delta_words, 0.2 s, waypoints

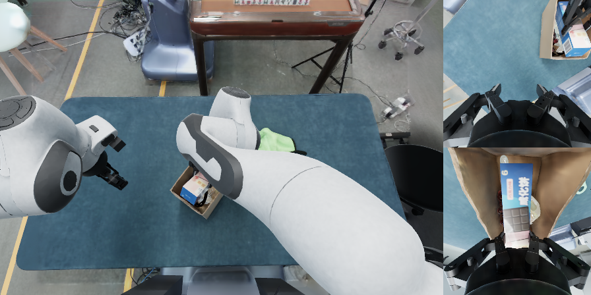R -58 710 181, -29 87 -41, 82 1 -57, 47. L -301 599 166, 0 100 0, 79 0 -61, 85. Camera 869, 0 92 38, 100 0 0

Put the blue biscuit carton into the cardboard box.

R right 0 open 19 L right 0 tipaway 0
